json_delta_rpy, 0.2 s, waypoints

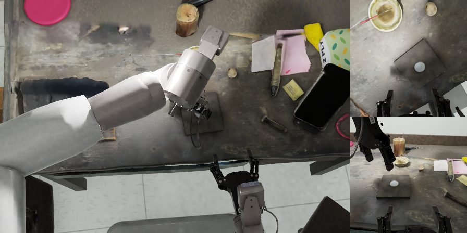R 321 -135 63, 95 8 -31, 8 -100 0, 70. L 440 -41 97, 10 -7 -99, -53 -85 1, 69. Camera 162 6 1023, 27 -2 -96, -6 -100 0

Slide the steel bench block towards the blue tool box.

{"right": {"position": {"x": 0.1, "y": 0.2, "z": 0.0}, "rotation": {"roll": 0.1, "pitch": -0.1, "yaw": 0.0}, "grip": 1.00}, "left": {"position": {"x": 4.9, "y": 1.5, "z": 4.6}, "rotation": {"roll": 0.1, "pitch": -0.7, "yaw": 0.0}, "grip": 1.00}}
